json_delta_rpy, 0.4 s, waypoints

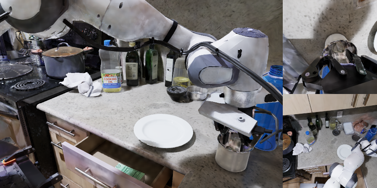R 580 -531 223, 17 -3 -98, 17 99 0, 51. Camera 14 -646 624, 69 59 -42, 65 -76 0

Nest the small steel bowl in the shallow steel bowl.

{"arm": {"position": {"x": 24.9, "y": 35.9, "z": 66.0}, "rotation": {"roll": -0.3, "pitch": -3.9, "yaw": -7.1}, "grip": 0.57}}
